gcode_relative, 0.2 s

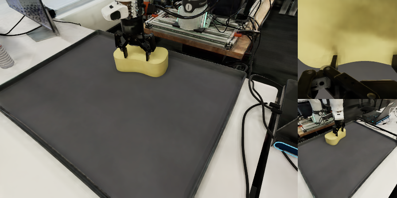R 447 -22 70, 0 0 -100, -28 96 0, 89. Camera 883 367 452, -54 -43 -73, -57 82 -6

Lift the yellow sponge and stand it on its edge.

G91 G1 X-0.2 Y0.1 Z-7.2
